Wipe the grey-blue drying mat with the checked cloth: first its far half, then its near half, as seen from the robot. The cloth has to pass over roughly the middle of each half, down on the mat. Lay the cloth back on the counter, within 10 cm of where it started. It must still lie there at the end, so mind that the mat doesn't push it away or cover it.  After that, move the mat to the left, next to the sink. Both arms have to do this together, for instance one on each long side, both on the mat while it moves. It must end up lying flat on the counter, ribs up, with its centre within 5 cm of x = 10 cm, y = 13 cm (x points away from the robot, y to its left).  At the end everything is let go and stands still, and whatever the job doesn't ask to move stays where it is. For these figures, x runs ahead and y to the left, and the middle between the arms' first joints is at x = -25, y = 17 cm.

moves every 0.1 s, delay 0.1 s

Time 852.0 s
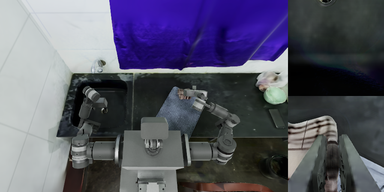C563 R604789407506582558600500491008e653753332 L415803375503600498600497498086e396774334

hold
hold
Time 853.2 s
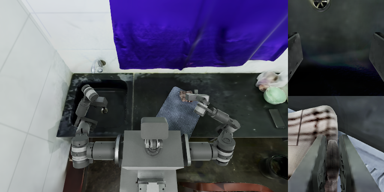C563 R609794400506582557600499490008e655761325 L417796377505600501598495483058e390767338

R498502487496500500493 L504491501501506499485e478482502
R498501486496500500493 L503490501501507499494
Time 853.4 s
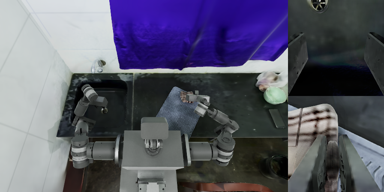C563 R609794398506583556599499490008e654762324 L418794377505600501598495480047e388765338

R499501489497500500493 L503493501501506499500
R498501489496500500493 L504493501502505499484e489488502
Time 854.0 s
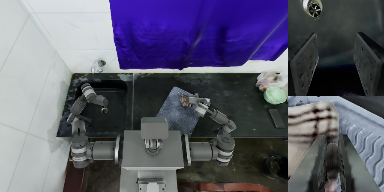C563 R607795390506588548600498491008e651764326 L421789377507600503594494466030e383758340

R496500487495500499493 L506492501501506499485e492486503
R496500487495499500493 L507492501501507499494e490484503
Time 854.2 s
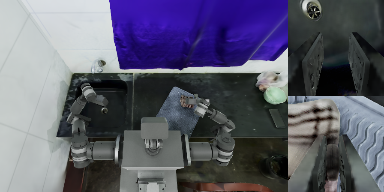C563 R607795387507589544600497491008e650764327 L423788377508600503592494462019e382757341

R497500489496499500493e489507502 L505494501501505500500
R497500489496500500493e487508503 L506494501501505500484
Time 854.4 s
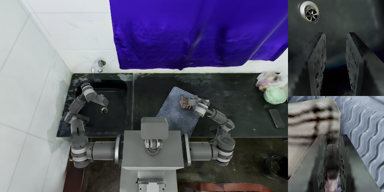C563 R606795385506591541600497492008e648765328 L424786378509600504590494458016e381754341

R495501487495500500493 L507493500501506500484
R495500487495500499493 L508493500502506499500e496490503
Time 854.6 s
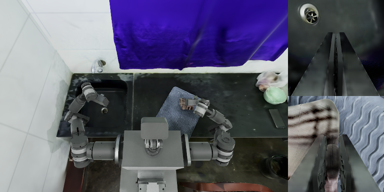C563 R605795382507593537600496492008e646766329 L425784378509599504589494454000e381753342

R496500490496500499493 L506494501501505499500e494490501
R496500490496500500493 L506494501501505500500
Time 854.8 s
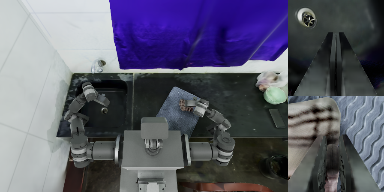C563 R604795380507593535600495492008e644766329 L427784378510599505587493451000e381751343

R495500487496500500493e488505503 L508494500501506499500
R494499486496499499493e486505504 L509494500501506499500
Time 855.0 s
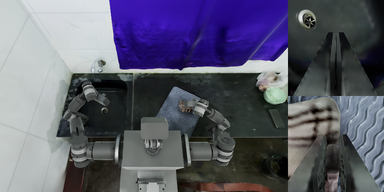C563 R603795377507594532600495492008e643767330 L428782378510599505585494448000e380750343

R495500490496499499493 L507495500501505500500
R495500490496500500493 L507495501501505500500e499493503
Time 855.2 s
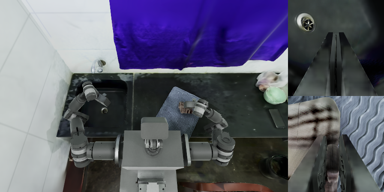C563 R602795374508595529600494493008e640768331 L430781378511599506582494443000e381749344

R494500488496500500493 L509495501501506499500e499492503
R493500487496500499493 L510495500502507499500
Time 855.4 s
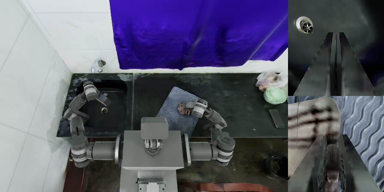C563 R601796372508596526600494493008e639768332 L432780378512599506580494440000e382748345

R495500490496500499493 L507496500501505499500
R494500490496499500493 L507496500501505499500
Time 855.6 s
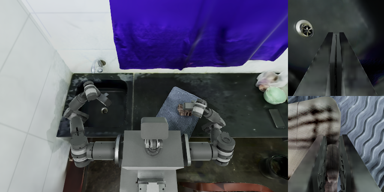C563 R599796369509597523600493493008e636768333 L433779378513599506577494436000e382747346

R493499489496500500493e498495505 L509496500501506499500
R492499488496500499493e498493506 L510496501501507499500
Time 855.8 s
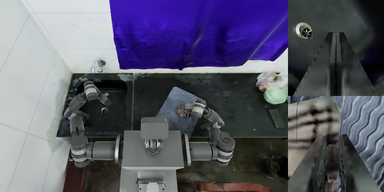C563 R598795367508598520600493493008e635767334 L435778378514599506574494433000e383746346

R494500491 L508497501501505500500
R495500491497499499493 L509497500501505500500
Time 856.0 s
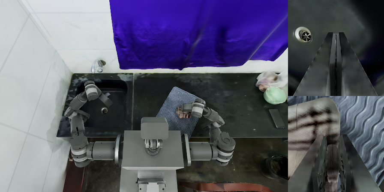C563 R597795366509598518599492493008e635766335 L437778378514599506571494430000e384746347

R493499489496500500493 L510497500502507499500
R492499488497500500493 L510497500502507499500
